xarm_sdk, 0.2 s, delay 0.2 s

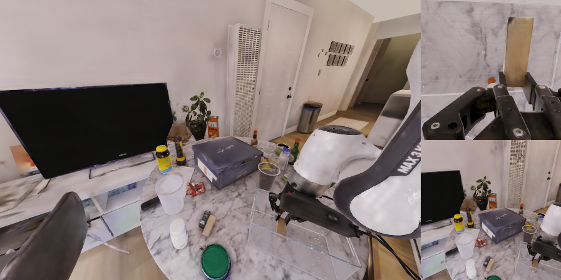R 374 161 73, 12 5 -99, 92 36 13, 25. Camera 331 530 527, 65 -61 -44, -69 -72 -3
arm.set_servo_cartesian([373.7, 161.3, 73.2, 172.4, 0.0, 111.1])
arm.set_gripper_position(241)

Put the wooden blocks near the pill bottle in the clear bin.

arm.set_servo_cartesian([391.1, 166.8, 24.8, 172.0, 0.1, 110.5])
arm.set_gripper_position(4)
